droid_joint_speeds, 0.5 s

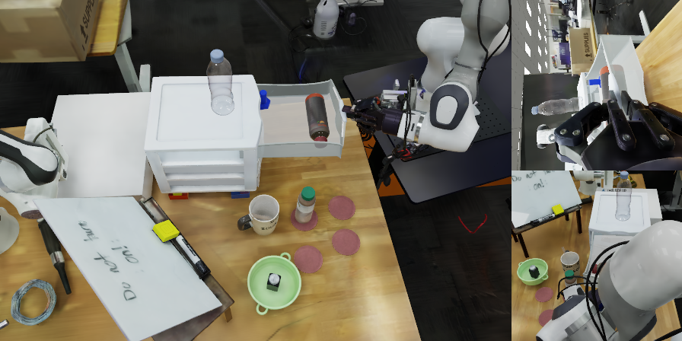R joints 68 -10 -19 -160 -77 97 59, 382 70 286, 65 -72 -25, -18 18 -97, 13. Camera 888 728 1255, -16 -49 -86, -95 32 0

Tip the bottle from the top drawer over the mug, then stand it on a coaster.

[0.00, 0.03, 0.00, 0.01, 0.00, -0.01, 0.03, 0.64]
